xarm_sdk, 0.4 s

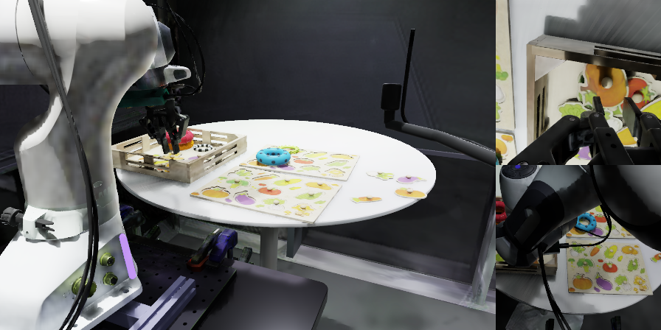R 480 176 67, 13 -10 -99, -6 99 -11, 27. Camera -346 -408 371, 86 38 -33, 40 -92 0
arm.set_servo_cartesian([479.8, 175.8, 66.9, -173.8, 7.3, -175.9])
arm.set_gripper_position(257)

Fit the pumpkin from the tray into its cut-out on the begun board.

arm.set_servo_cartesian([476.3, 174.4, 60.6, -173.8, 7.3, -175.9])
arm.set_gripper_position(252)
